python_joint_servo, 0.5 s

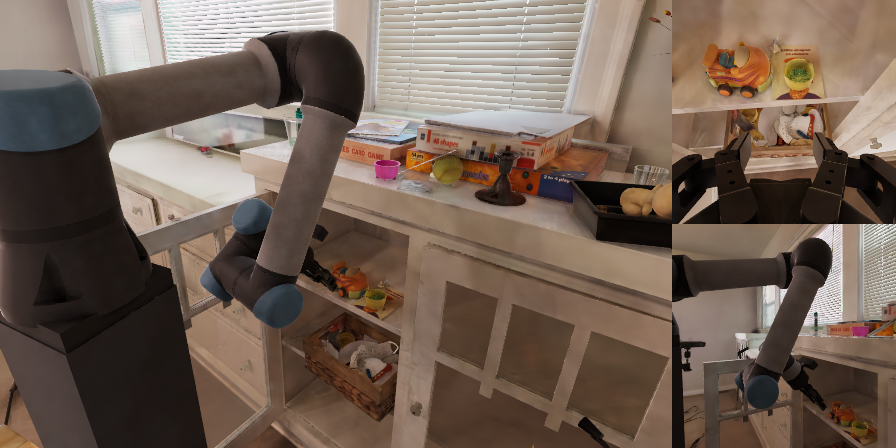R joints -202 -8 124 -245 -88 -2, 500 -48 -244, 59 -20 -78, -32 -95 0, 55. Camera -224 -439 271, 82 40 -41, 44 -90 0
arm.servo_j([-3.524, -0.138, 2.164, -4.273, -1.538, -0.040])
arm.gripper.move(0.055)

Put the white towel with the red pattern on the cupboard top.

arm.servo_j([-3.507, 0.218, 1.704, -4.266, -1.548, -0.025])
